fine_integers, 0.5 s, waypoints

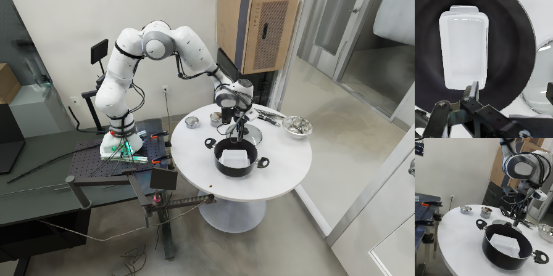R 602 -81 169, 2 6 -100, 23 97 6, 82. Camera 214 -983 1022, 17 72 -67, 97 -22 0
60179,-8058,16936,3638,31083,958,8161

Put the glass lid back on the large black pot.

71270,8850,14918,3844,31188,-53,8200
